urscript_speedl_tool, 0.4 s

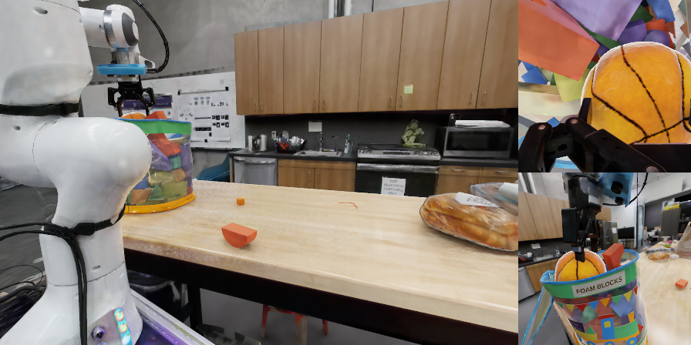R -441 -17 924, -2 100 9, -99 0 -15, 88. Camera 283, 0 20 98, 100 2 0

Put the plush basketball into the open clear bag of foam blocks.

speedl(in_tool([0.000, 0.000, -0.134, -0.01, 0.00, 0.00]), a=5)
rq_move(0)
